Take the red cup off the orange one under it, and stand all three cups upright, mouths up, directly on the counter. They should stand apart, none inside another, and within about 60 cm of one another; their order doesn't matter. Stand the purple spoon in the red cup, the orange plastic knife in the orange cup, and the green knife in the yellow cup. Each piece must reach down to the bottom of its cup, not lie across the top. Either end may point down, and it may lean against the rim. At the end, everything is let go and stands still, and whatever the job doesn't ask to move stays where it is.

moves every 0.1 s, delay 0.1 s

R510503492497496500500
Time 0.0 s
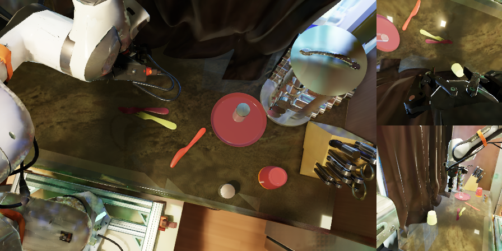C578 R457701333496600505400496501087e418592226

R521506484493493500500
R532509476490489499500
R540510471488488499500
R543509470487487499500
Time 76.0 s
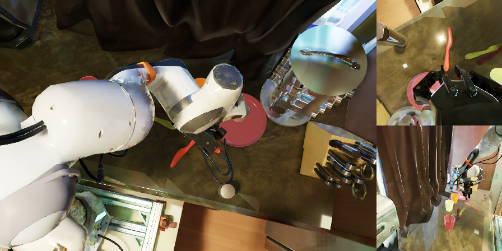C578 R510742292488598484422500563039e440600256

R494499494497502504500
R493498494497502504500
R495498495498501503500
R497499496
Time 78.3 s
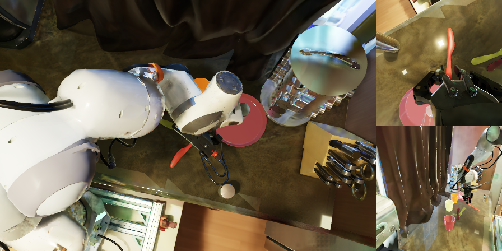C578 R507753289482596479425500566039e444605264

R500508502503497498500
R500506502503497498500
R500505502503498498500
R500504502503498498500
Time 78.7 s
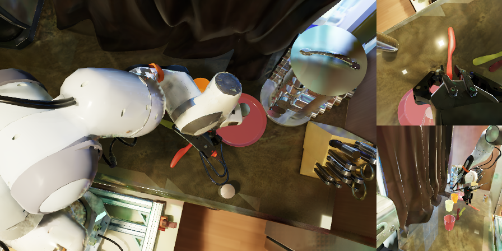C578 R507754289483596479425501566039e445606265

R500504502503498499500
R499504501503498499500
R499502501
R499502501
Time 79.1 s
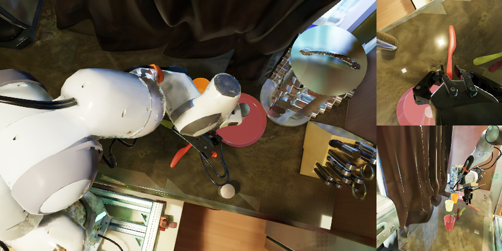C578 R508755289484597481424500564039e445606265

R499502501
R499502501
R498502501
R499502501
R498502501
R498502501
R498502501
R498502501
R499502501500500500461
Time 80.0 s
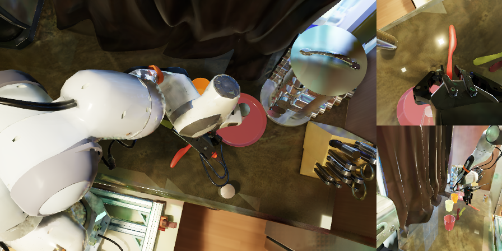C578 R508755289484597481423500564039e445606264

R498502501500500500461
R498502500500500500463
R497503499500500500473
R497503499499500500483
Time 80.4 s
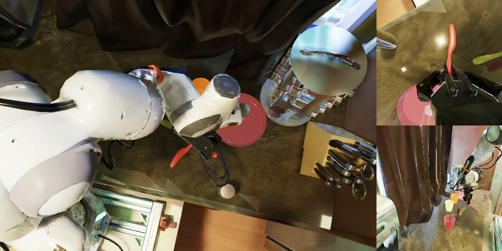C578 R508755290485597482423500564016e444605264

R497503498499500500485
R497503498499500500485
R497503498499500500485
R497503498
R497503498
R497503498
R497503498
R497491499
R497479499500500500490
R498465503506495495490
R499452507511490491490
R498443513516487488490
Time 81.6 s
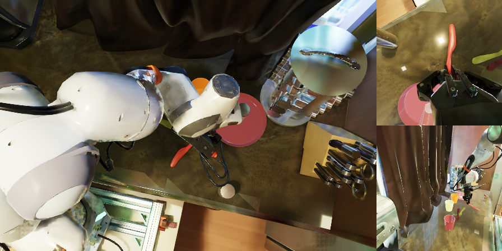C578 R508753291487598484422500563016e443604262

R495439517519485488490
R493440520520484488490
R493444523521484488490
R494448525521484489490
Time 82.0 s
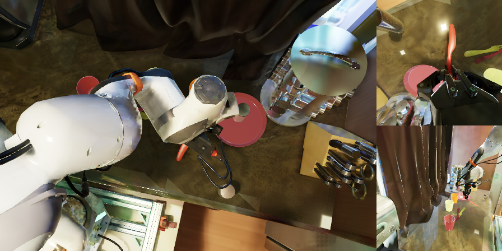C578 R510739297501600501414500551016e435597249

R494451528521484490490
R494454531522484492490
R495455533523484492490
R496457535523484493490
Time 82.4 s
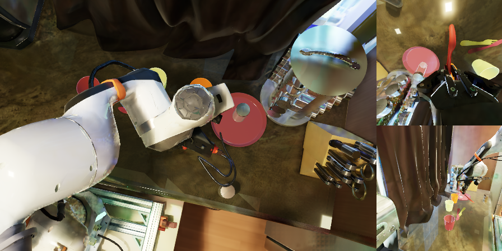C578 R510726306510597523407501538016e429593237

R496458536523483494490
R496458538523483495490
R496458539524483495490
R498456542525483496490
